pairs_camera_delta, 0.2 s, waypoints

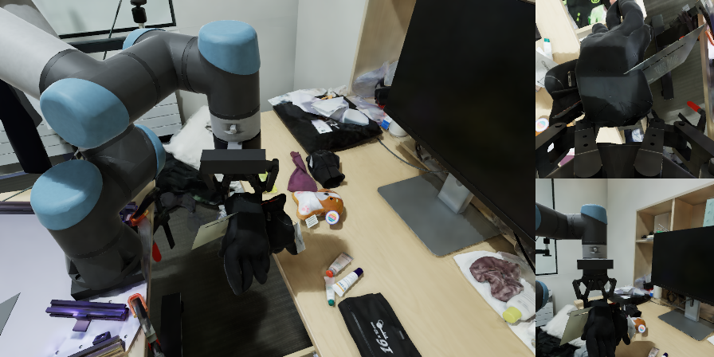R -48 37 599, 0 74 68, -100 1 0, 45. Camera 648, 0 -74 -68

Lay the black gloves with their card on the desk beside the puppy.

position x=+4 y=-14 z=+10 rotation rx=+1.5 ry=-1.3 rz=-0.1 grip=-40
